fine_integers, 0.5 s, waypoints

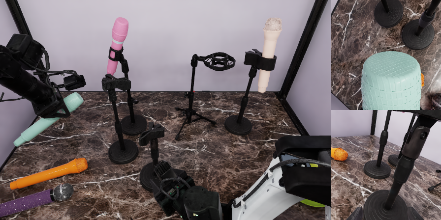R 190 3 103, 80 58 -16, 60 -77 22, 55. L 337 296 228, 40 -26 -88, -82 -53 -22, 40. Camera -171 -21 648, 77 2 -64, 2 -100 -1
19018,316,10325,-20149,-9069,-18496,5514,33690,29609,22777,26232,-15043,7632,4042

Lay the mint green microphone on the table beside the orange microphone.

26362,-4906,12332,-17314,-9248,-16340,5564,34222,32568,9588,25720,-17582,1693,0
